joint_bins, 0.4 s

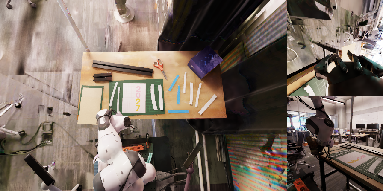R joints 10 0 18 -157 97 146 -56, 329 272 31, 6 71 -71, 5 70 71, 36. Camera 225 -60 1308, 24 -1 -97, -3 -100 0

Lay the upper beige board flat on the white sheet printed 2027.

133 137 131 134 142 133 121 105
